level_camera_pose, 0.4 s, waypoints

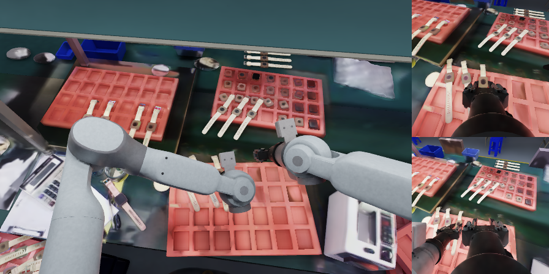R 191 719 380, -10 86 49, 98 0 19, 45. L 52 844 351, -9 87 49, 98 0 19, 37. Camera 877, 0 85 52, 100 0 0
R548680345490586549598500519045 L513711338491587549598500519037

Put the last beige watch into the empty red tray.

R548680345490586549598500519046 L513708338491587549598500518026
